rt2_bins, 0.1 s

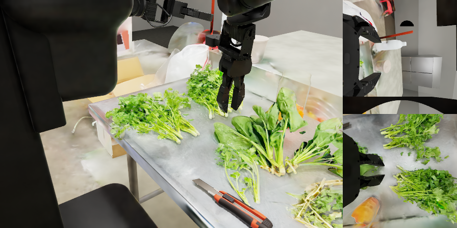R 413 -33 70, 1 5 -100, 100 -9 1, 34. L 569 283 291, 96 -13 -27, -14 -99 0, 108. Camera -194 -614 496, 48 73 -48, 84 -55 0

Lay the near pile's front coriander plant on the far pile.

0 120 126 128 127 127 131 173 128 128 128 128 128 128 0
